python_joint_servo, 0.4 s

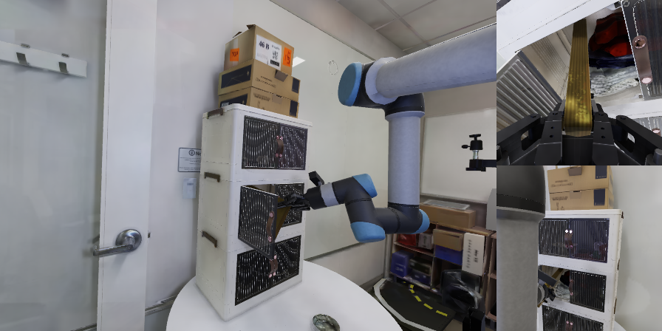R joints -202 -9 104 -241 -44 4, 664 66 451, 81 44 -38, 26 -86 -45, 25. Camera 92 558 623, 86 -50 -3, -50 -86 5
arm.servo_j([-3.525, -0.161, 1.807, -4.207, -0.775, 0.071])
arm.gripper.move(0.025)

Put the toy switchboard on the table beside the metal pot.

arm.servo_j([-3.569, -0.158, 1.881, -4.260, -0.738, 0.034])
arm.gripper.move(0.000)
